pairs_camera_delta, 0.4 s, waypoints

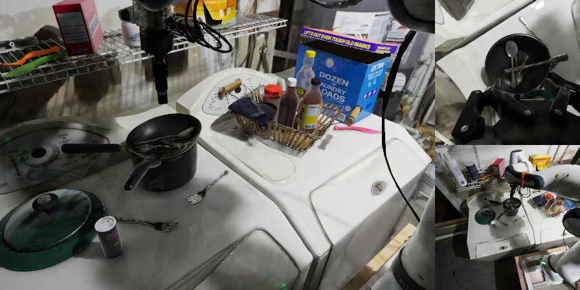R -136 -123 720, -1 82 57, 18 56 -81, 88. Camera 564, 2 -82 -57

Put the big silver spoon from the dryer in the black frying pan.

done
